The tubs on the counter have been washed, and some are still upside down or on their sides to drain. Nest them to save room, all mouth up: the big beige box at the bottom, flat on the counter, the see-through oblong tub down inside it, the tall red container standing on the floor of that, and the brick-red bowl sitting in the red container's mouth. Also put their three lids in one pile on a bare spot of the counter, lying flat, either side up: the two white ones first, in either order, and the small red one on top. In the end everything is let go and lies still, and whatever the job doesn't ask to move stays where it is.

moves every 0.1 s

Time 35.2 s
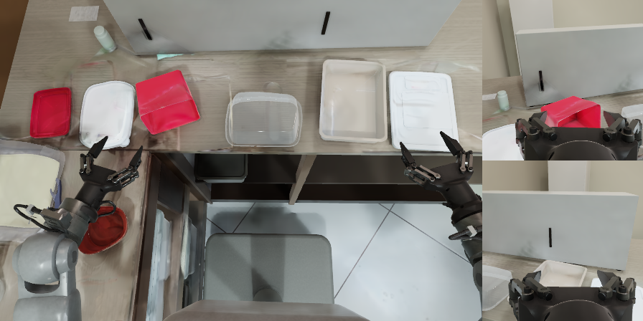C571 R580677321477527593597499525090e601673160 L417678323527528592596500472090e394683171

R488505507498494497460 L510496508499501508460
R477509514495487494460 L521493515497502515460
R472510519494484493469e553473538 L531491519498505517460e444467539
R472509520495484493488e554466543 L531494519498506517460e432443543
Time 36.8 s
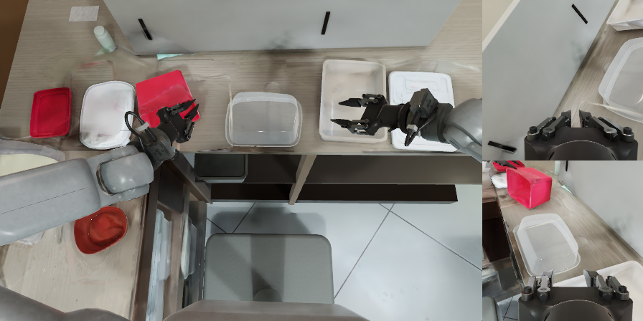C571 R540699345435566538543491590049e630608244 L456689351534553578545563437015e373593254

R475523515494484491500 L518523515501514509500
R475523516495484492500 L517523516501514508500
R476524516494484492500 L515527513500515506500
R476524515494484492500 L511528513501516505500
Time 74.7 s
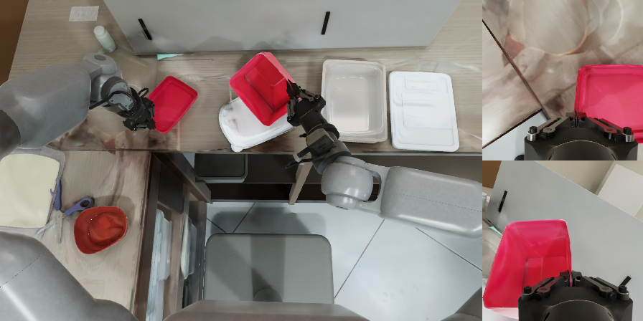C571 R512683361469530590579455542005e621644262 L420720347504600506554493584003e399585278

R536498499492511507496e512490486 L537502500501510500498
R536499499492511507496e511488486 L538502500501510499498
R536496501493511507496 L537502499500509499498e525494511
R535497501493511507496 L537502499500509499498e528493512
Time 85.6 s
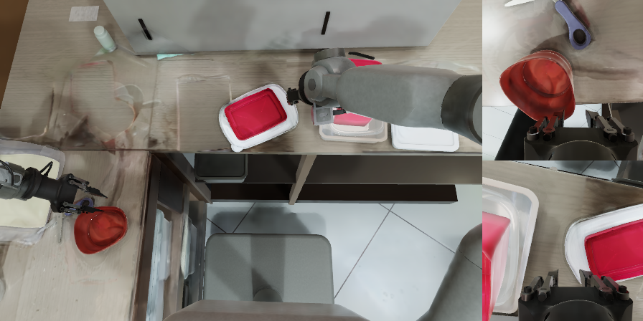C571 R522716364490592537402497483035e571581285 L394709290549587491508505600036e362595221

R498512499498495498500
R499511500498496498500e508515507
R500510500498497498500e511516506
R498510500498498499500
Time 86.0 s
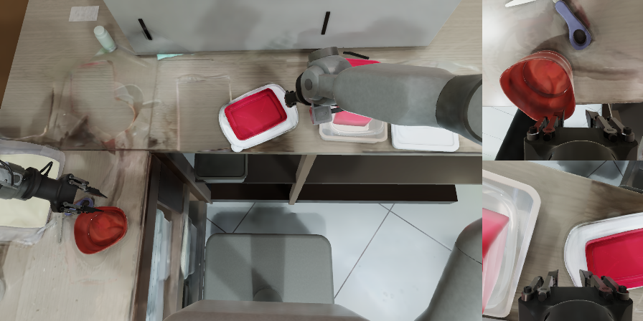C571 R521720364491593535403499477035e572585287 L394709290549587491508505600036e362596220

R499510499499497498500
R499508499499497498500 Le497507495
R499506498e507509503 Le498506496
R501503500e508508502
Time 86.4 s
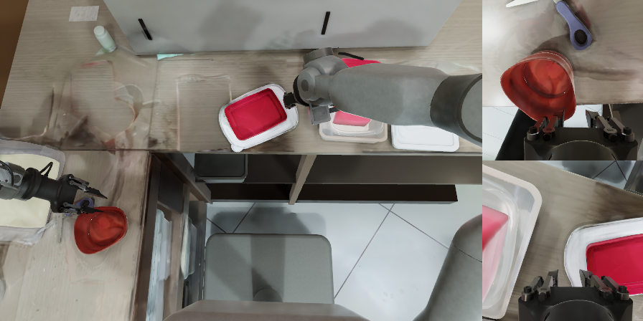C571 R520722364492594534403501474035e572587289 L394709290549587491508506600036e361597220

R500503499
R501502500
hold
hold
hold
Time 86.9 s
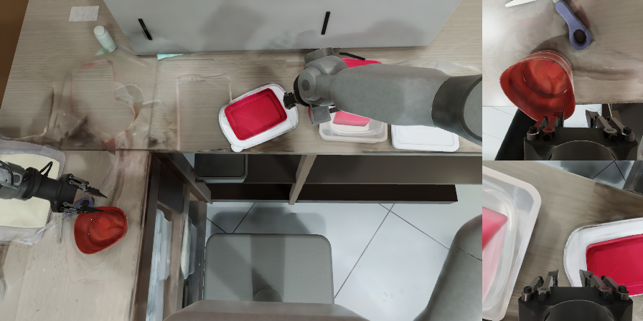C571 R520722364492594533403501474035e573588289 L394709290549587491508505600036e361597219

hold
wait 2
R500509501
R500517502
R500518500 L501510499
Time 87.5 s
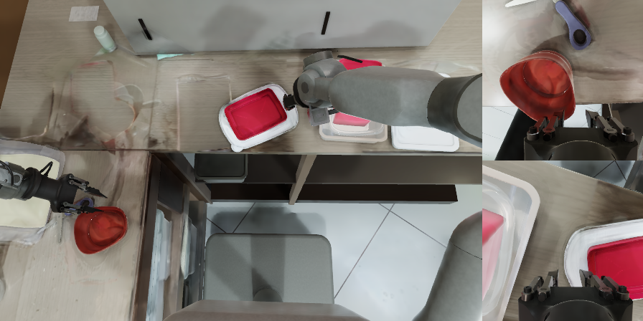C571 R520726365492594533403501474035e573591290 L394710290549587491508505600036e361598220

R501514500e507515505 L503520499500499500500
R500509500e510514503 L505524499500498499500
R499507499 L504523499500498499500
R499505500500500501492 L502517499500498500487
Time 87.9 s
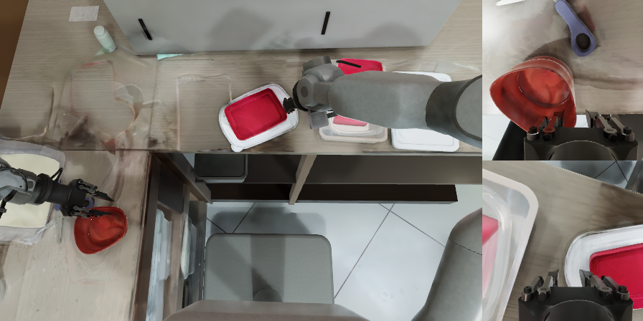C571 R521730365492594533403501474034e575595291 L395719289549587492506505600034e359604220

R500503501500500500492 L502511500500499500487
R499502501500500500487 L502505500500500500468
R499503500500500500491e506507501 L502502500500500500475
R500503499500500500475e508508501 L500500501501500500487
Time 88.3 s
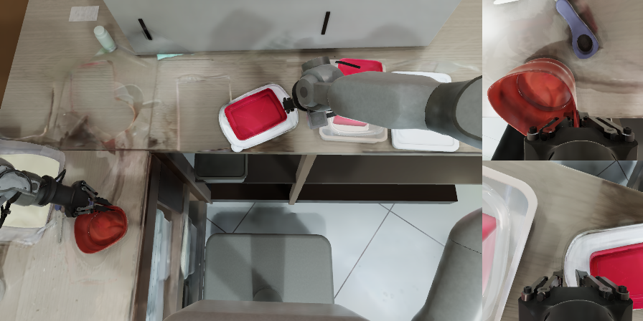C571 R520730366492594534404501474018e576596292 L396721289549587492506506600009e359605220

R501503498500501501478 L500500501501500500492e499505496
R501503498500501500486 L500501501500500500492e499505496
R501503498499500500486 L501501501500500500492
R500490497499500500486 L500477500
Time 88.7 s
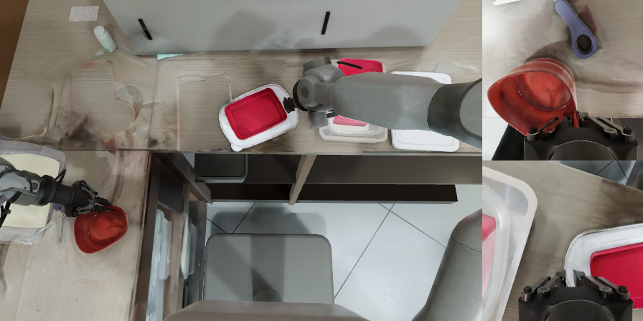C571 R521730365491594533403500475015e577597291 L396719289549587492506506600008e359605220

R500478497 L500452500
R499475501 L499464501501501501494
R499479505 L500490499500501500494
R499486502 L502501497499501499494
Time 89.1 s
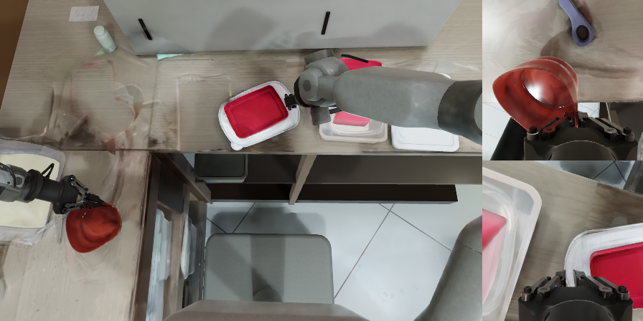C571 R521724364492594533403500475015e578593289 L396709289549587493506505600007e362596219

R499488502
R499488502
R499489502
R498489502
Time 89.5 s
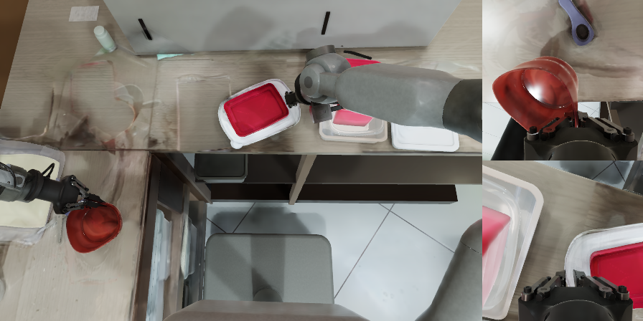C571 R521721364492594533403500475015e579591288 L396709289549587492506505600007e362597219

R498491502
R499494502
R499496501
R499496501
R499496502
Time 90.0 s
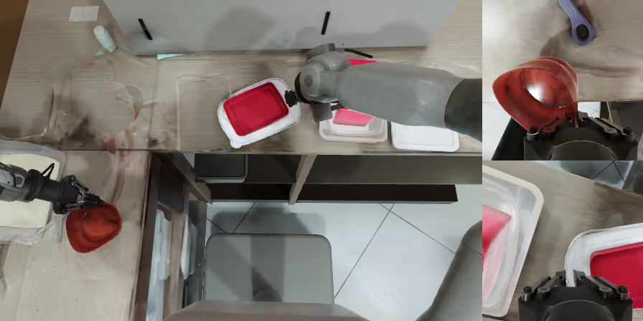C571 R521719364492594533403500474015e579591288 L396709289549587492506505600007e362597218

R499497502
R499498501
R499498501
hold
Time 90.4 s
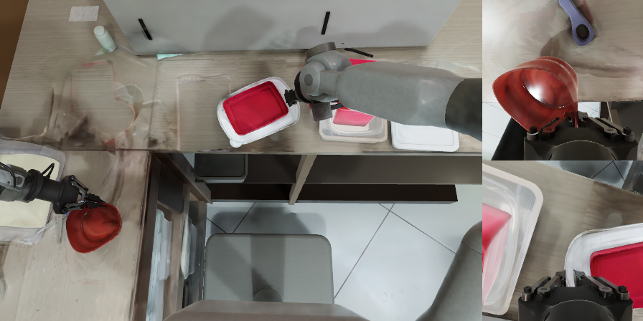C571 R521719365491594533403500475015e579590288 L396709289549587492506505600007e362597218

hold
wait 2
R507488498501507500490
R513475495501513500490
R516469493501516500490
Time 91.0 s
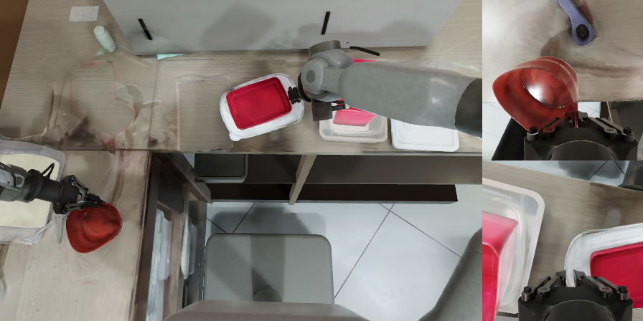C571 R525713363496594535401501488015e581586285 L396709289549587492506505600007e361597219

R518469493502517500490
R520472492502517501490 L503497514501500501495
R521473492501518501490 L507495528502501502495
R524475491501518500490 L511494535502501501495
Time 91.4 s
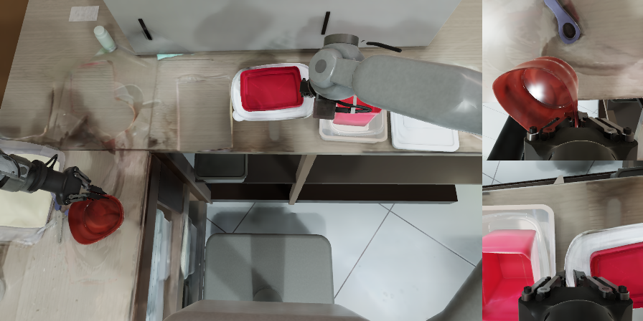C571 R533702359506593536401500515015e584580279 L398708296548588492507505600007e360601221

R524476492501518500490 L512494535502501501495
R526478491501518501490 L513494534e504497528
R527479492501518501490 L515494534502499501495e511478536
R529481491501518500490 L514496532
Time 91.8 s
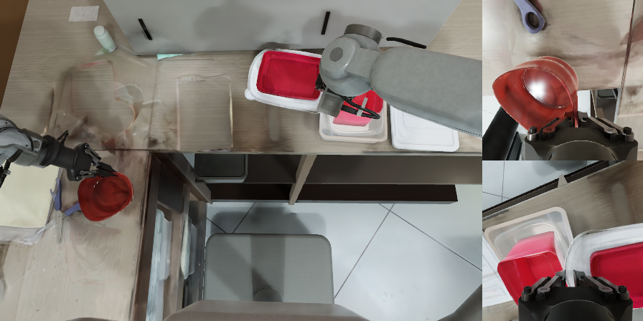C571 R544693355514593534409499541015e588575273 L403706310547588495507502600007e361602231

R530482491501518500490 L516496530501499501495
R531484491501518500490 L517496530501497501495
R532485492501518500490 L519496529501497501495
R532486491500517501490 L520495528501497501495
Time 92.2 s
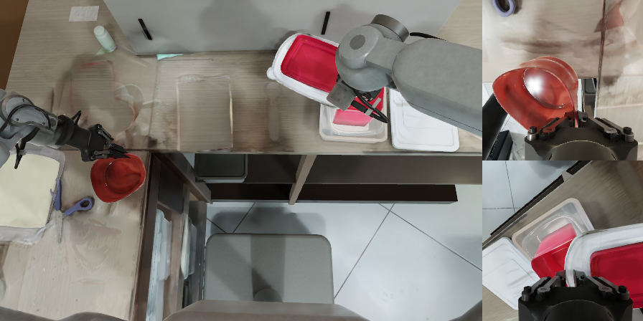C571 R556687351523593530423498564015e592573268 L411704322546589498503501600007e366597243

R532486491500517501490 L521495528500496500495
R533487492500517500490 L523495527500496500495e516489526
R533488492500516500490 L524495527501496501495
R534490492501516500490 L525494525501495500495
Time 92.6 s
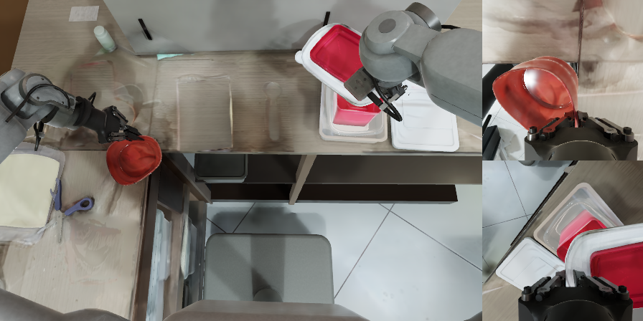C571 R568682347529593523440498580015e596571263 L420701333547589501497500600007e372593252

R535491492501517500490 L526494524500495500495
R535493491500517501490 L526494522500495500495
R536495492500516501490 L528493523501494500495
R536499491500516500490 L529494521500494499495
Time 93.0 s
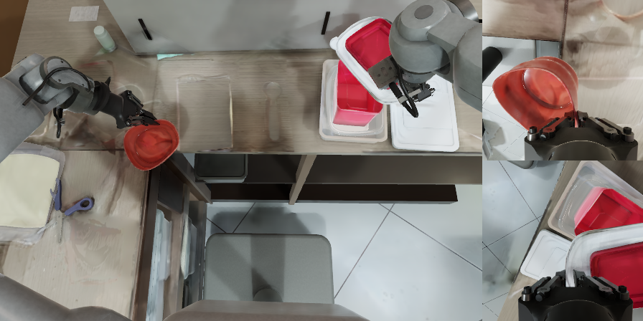C571 R582679343533593516461498592015e600571259 L431699342547588506488500599007e377591259

R536502490500516500490e501495493 L531494519500494499495
R534508490500516500490e499495496 L530494518500493500495
R535510491500516499490 L532493516500493499495
R530518491499513499490 L534493515499494499495
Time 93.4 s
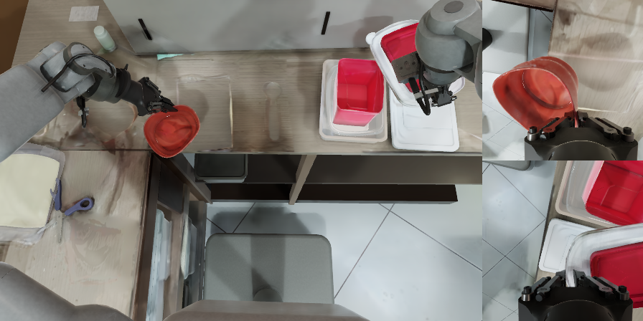C571 R594682339535593509482497598015e601571258 L443696350547588510477501597007e382589264

R527525490499512500490 L533493514499493499495e517492514
R523529490499512500490 L533492515500493499495
R520531491499510500490e498506509 L532493512499493499495
R516534491499508500490e496506511 L535493511499492499495
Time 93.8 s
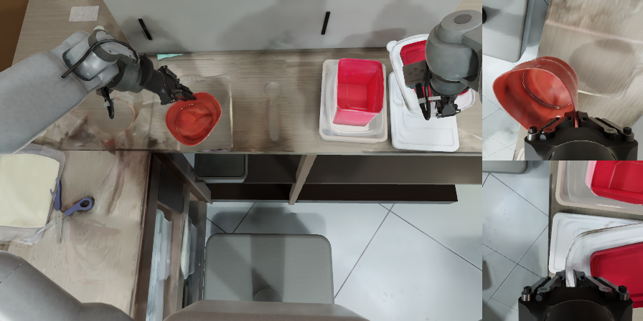C571 R602693336535593503498498600015e603575261 L455692356547587515465502594007e388586270

R517533491499508499490 L534494510499493499495
R513534492499507499490 L535493509499493499495
R511536492499506499490 L534494510499492499495
R508538492498505500490 L536493508499492499495
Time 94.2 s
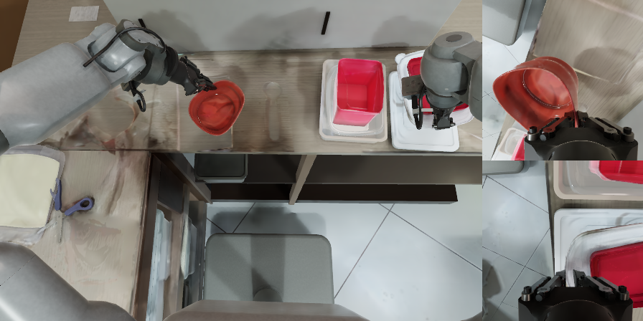C571 R607706333536593499507498600015e603580265 L469689362546586520454504589007e393585274

R506538492499504500490e494512517 L536494507499492499495
R504536494499504500490e490509517 L536494506499492499495
R505532493498503498490 L536494505499492499495
R504527496 L536494505499492499495
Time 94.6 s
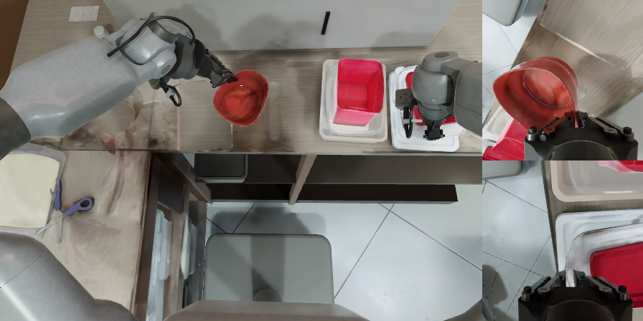C571 R608719332536593496513499599015e601585271 L482686365545586526442506581006e400584278

R502523497 L537494504498491498495e527489511
R501517499e489502510 L537495504498491498495e531488510
R501514499e486498510 L534495507499491500495
R504508499 L533495507499490499495
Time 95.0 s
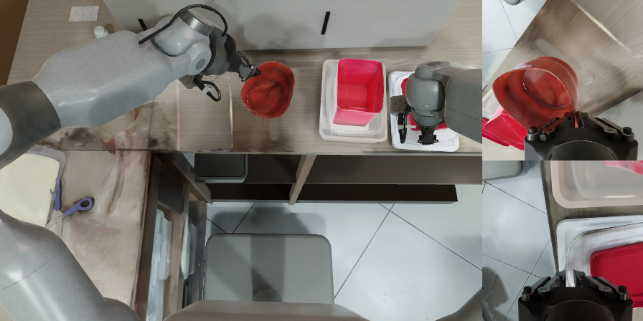C571 R607725331536593496513499599015e598587275 L496684368543585530431510571006e411581283

R503507499 L536496505499490499495
R502503499500500500514 L536498505498490499495e531496510
R501500499500500500512e485491505 L537499505498490498495e532498510
R501499499500500500510e481489506 L532500507499490499495
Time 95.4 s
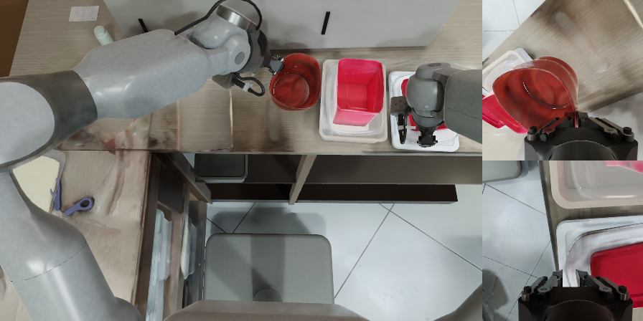C571 R607726331535594496514499599024e596586276 L510683370540585535420513559006e421580287

R503498500 L528502506498491499495
R503500499 L524501505499493499495
R501495499 L518502505499494499495e509511509
R500490499e485487501 L514503503499495499495e504514509
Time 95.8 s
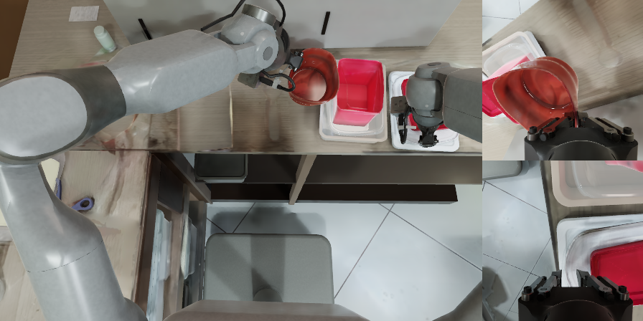C571 R607725331535593496513499599025e593583276 L518684373537585537415515550006e428583290

R499488500e481484501 L512504502499496499495
R502488501 L510503502499497499495
R501491500 L510502501499497499495
R500493499 L508502502e500512506
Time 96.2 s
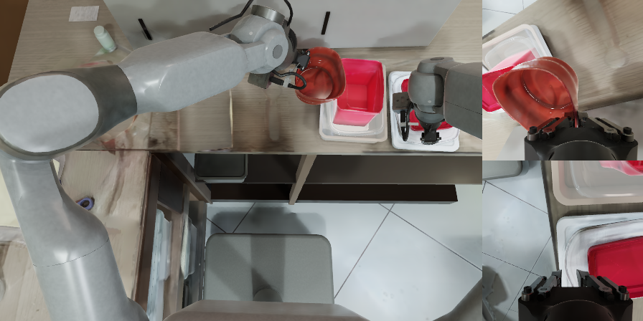C571 R607721331536593497513499599025e589579276 L522685374536585538412517545006e430585292

R500493499e490492500 L509502501500498500495e498514507
R500492499e488491500 L508503501499497499495
R502493500 L506501500
R501497500 L503500500
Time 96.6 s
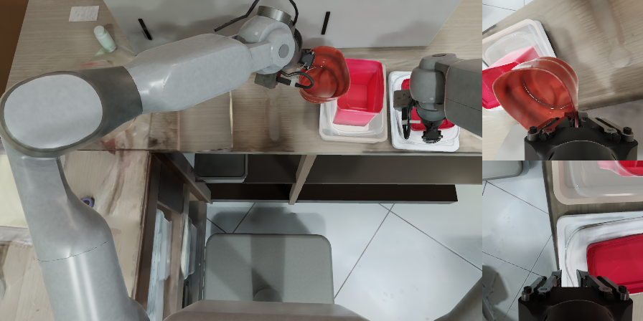C571 R607718331536593497513499599025e586576276 L523686374535585539411518543006e430589294

L502500499e499505502
L502500499e499505502
hold
hold
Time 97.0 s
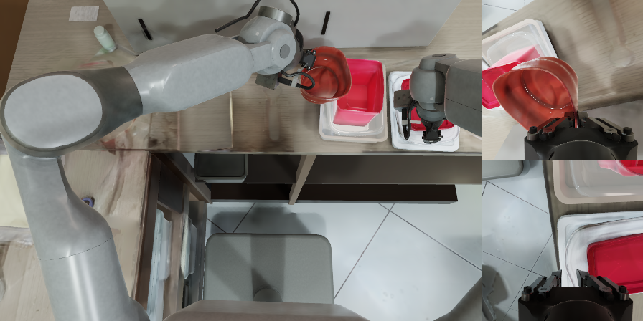C571 R607718331536593496513499599025e586576275 L524685374536585539411518543006e430590294

hold
hold
R495501509501500507540
R489501517501500514540
R489499522503501517540
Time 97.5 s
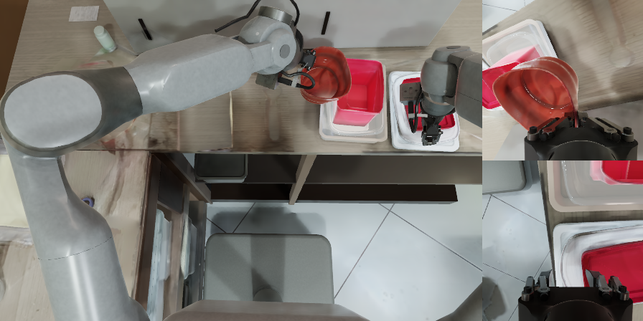C571 R603719335524597497512500599061e590578274 L524685374535585538411518543006e430590294

R488499522503501518525
R489500521502501518513
R490500522502501517505
R489501521502501517500
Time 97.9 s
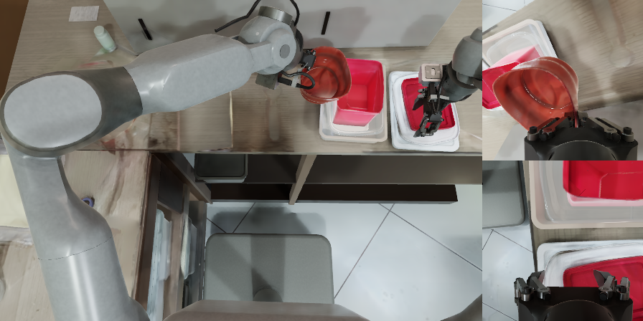C571 R597718343498600500511501599080e599584272 L524685374535585538411518543006e430590294

R489501521503501517500e523526498
R490502521503501517500e521528500
R489502520502501518500
R490502520501501517500
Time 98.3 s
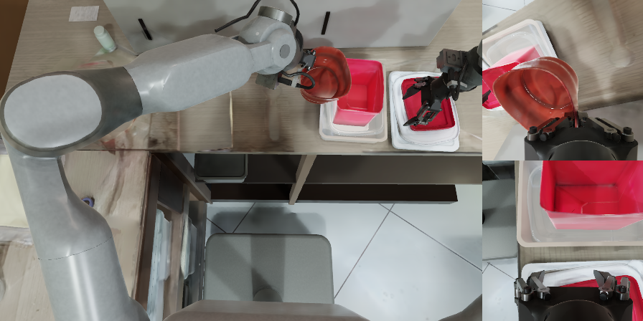C571 R591717352472596503511500599080e606594273 L524685374535585538411518543006e430590294

R490503521502501517500
R490503521502500517500
R491504520502501516500
R493516513501501509500
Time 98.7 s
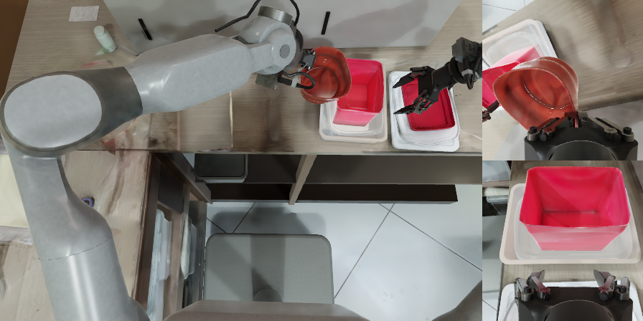C571 R585718360451587505510500599080e607607277 L524685374535585538411518543006e430590294

R493527504
R488522500
R486512501
R480505501
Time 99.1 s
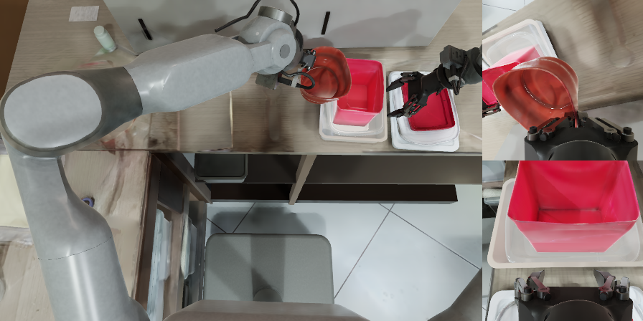C571 R581725361450587505511500599080e606611280 L524685374535585538411518543006e430590294

R474502499
R471499498
R471498498
R472499498
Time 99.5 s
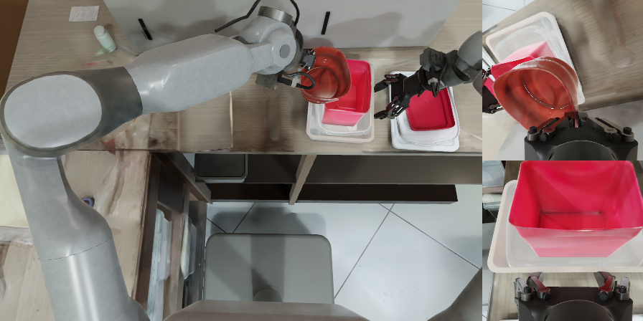C571 R570725360450586505511500599080e604608280 L524685374535585538411518543006e430590294

R472499498
R472499498
R472499498e499496500
R471498498e499497500
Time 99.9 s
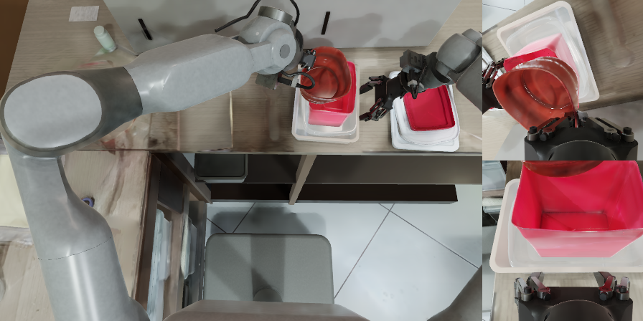C571 R560725359451587505511501599080e602606281 L524685374535585538411518543006e430590294

R470497499
R478498500
R484498501
R498496501
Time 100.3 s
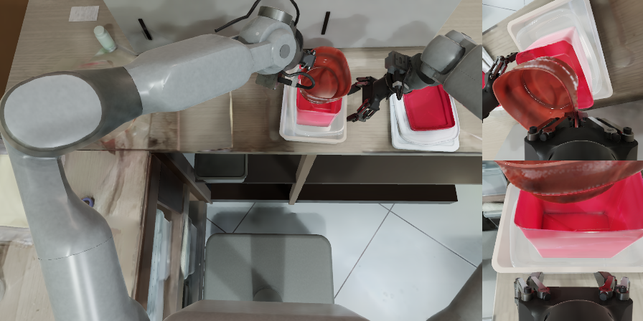C571 R553725359450587505511501599080e601605281 L524685374535585538411518543006e430590294

R508493500
R514482500
R517473500
R516468501
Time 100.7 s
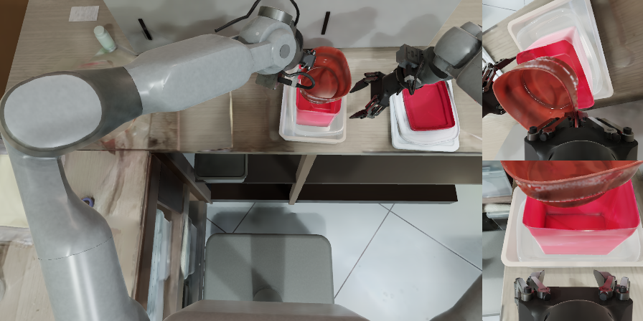C571 R557717358450586504510501599080e604602278 L524685374535585538411518543006e430590294

R516469500
R511481500
R505493501
hold
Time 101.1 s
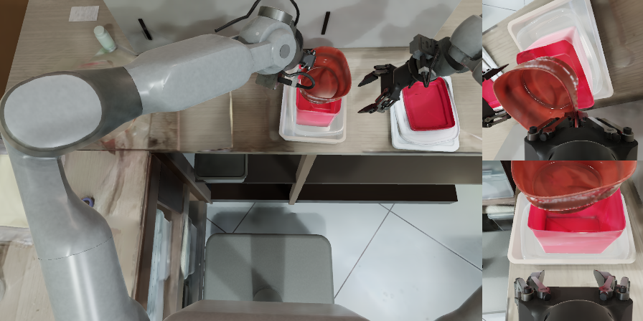C571 R560711358450586505510500599080e605598276 L524685374535585538411518543006e430590294

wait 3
L504510504497498498495
L507519507494497497495
L505523504496499498495
L501521502e497520507
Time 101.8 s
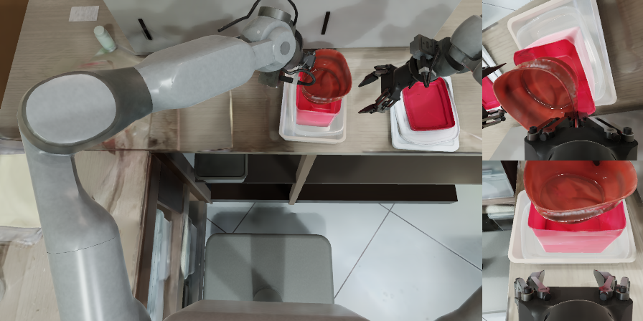C571 R560711358450586505511500599080e605598275 L525692376537586535411522540006e431595297

L498521501e494520506
L498522500
L498516500
L498513500
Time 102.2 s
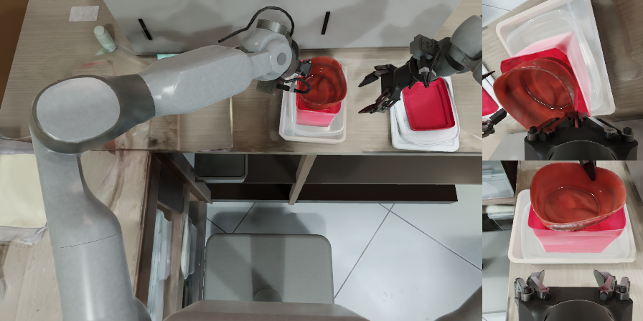C571 R560711358450586505511500599080e605598275 L524700376537586535411522540006e430601299

L498509500
L500507500e495511502
L500503500500500500514e495510502
L500502499499499500512
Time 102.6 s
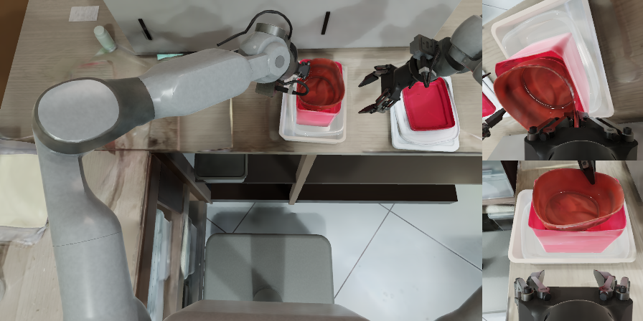C571 R560711358450586505511500599080e605598275 L524702377537586535411522539012e429604299

L500501499500500500509
hold
L501502498
L501502498
L501501498
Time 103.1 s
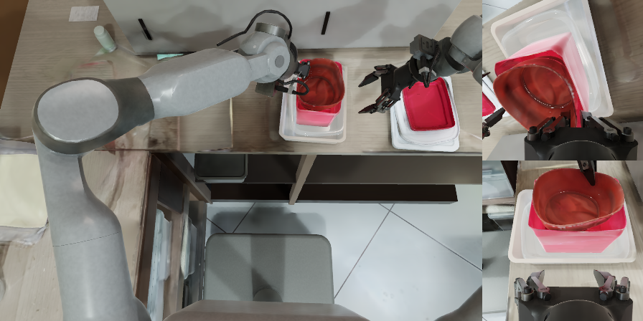C571 R560711358450586505511500599080e605598275 L523702377537586535411522539017e428604299

L500489497
L498477496
L496469498
L496469497
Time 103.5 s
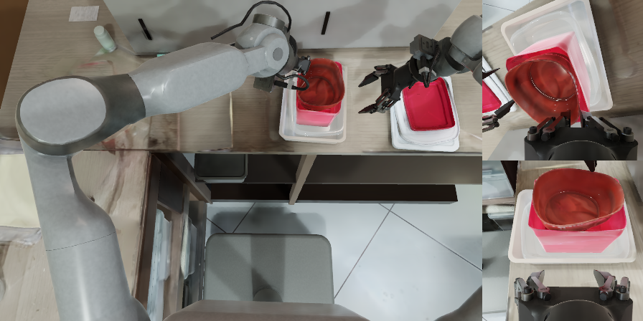C571 R560711358450586505511500599080e605598275 L523693375537586535411522539017e426600297

L495468495500500500533
L494465494500500500533
L494464494500500500523
L494464494501500500507
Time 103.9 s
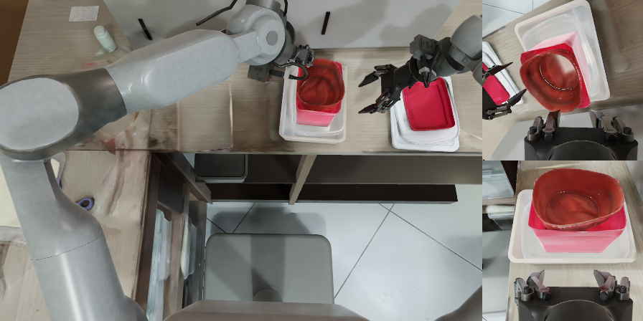C571 R560711358450586505511500599080e605598275 L520680373537586535411523539049e423593294

L496478497
L499493499
hold
hold
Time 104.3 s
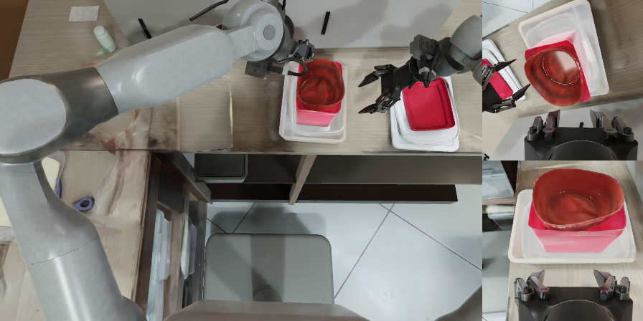C571 R560711358450586505511500599080e605598275 L520676372537586536411523539049e421590292

hold
hold
hold
hold
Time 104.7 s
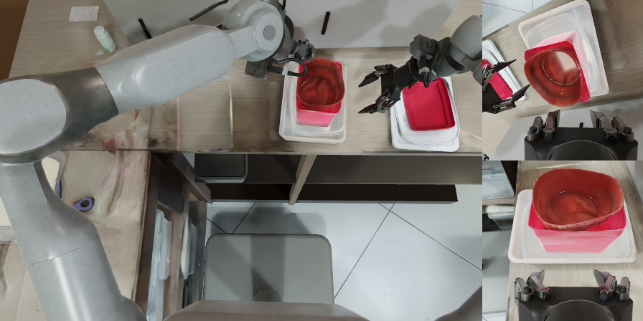C571 R560711358450586505511500599080e605598275 L520676372537586536411522539049e421591292

hold
hold
hold
hold
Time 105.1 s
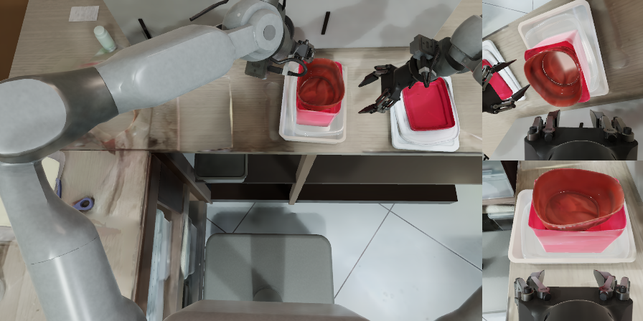C571 R560711358450586505511500599080e605598275 L520676372537586536411522539049e421591292

hold
hold
hold
hold
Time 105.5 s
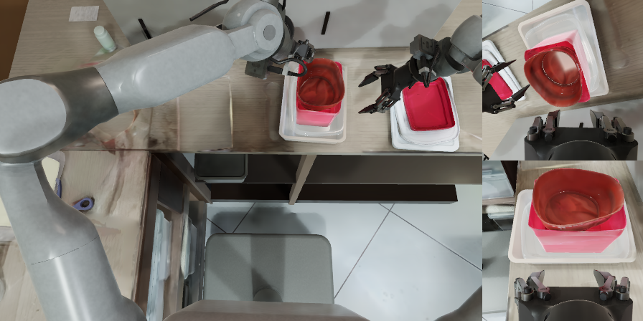C571 R560711358450586505511500599080e605598275 L520676372537586536411522539049e421591292

done
